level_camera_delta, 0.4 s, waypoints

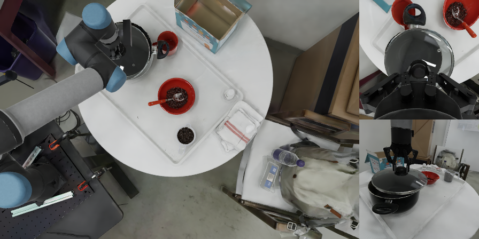R -243 1074 384, 1 100 1, 4 1 -100, 42. Camera 1260, 0 100 9, 100 0 0

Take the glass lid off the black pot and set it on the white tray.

R462493355509500491460
